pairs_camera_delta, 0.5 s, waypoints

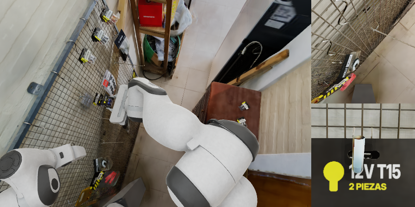R -232 -3 832, -93 -10 36, 21 -93 30, 40. L -370 249 680, 2 33 94, 89 -43 13, 78. Camera 1219, -2 -32 -95

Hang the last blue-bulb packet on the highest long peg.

R: position x=+2 y=+3 z=+2 rotation rx=-0.2 ry=+0.0 rz=-0.2 grip=-3
